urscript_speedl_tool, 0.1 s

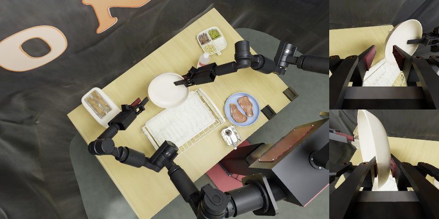R 54 1194 403, -72 70 4, 39 36 85, 23. L -129 1189 300, 46 56 69, 81 -59 -6, 44. Camera 1475, -1 98 21, 100 1 0

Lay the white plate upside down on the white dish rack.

speedl(in_tool([0.000, 0.000, 0.000, 0.00, 0.00, 0.00]), a=5) # right
rq_move(255) # right
speedl(in_tool([0.030, -0.003, -0.049, 0.00, 0.00, 0.00]), a=5) # left
rq_move(115) # left
